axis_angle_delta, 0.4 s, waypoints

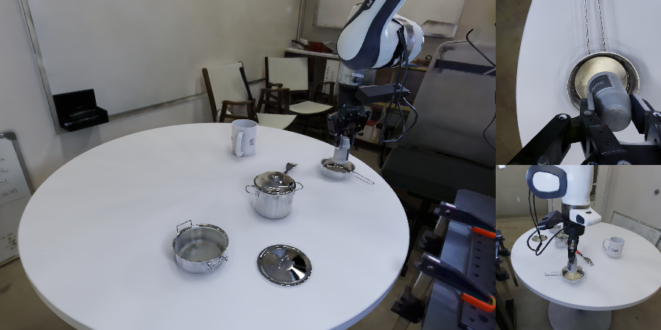R 475 -236 96, -3 -1 -100, 45 89 -2, 38. Camera 228 539 414, 53 -71 -46, -79 -61 5

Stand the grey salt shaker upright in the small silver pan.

position: 0.3 -0.4 -0.4; rotation: 0.36 -0.93 0.04 1.6; gripper: 0.1
